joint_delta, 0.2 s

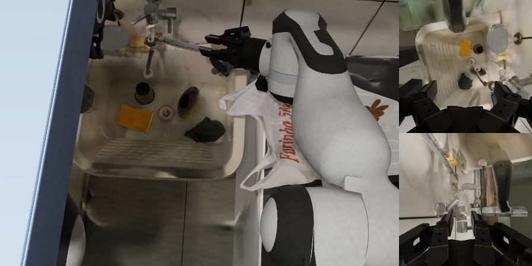R joints 9 47 11 -90 84 126 4, 671 165 480, 9 92 -38, -100 10 0, 28. L joints -50 9 66 -122 -11 129 -121, 549 363 588, 6 2 -100, 99 14 6, 85. Camera 154 -11 1405, 31 12 -94, 36 -93 0

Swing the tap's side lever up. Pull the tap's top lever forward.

R494487499482499496496501 L480469515484538505476499
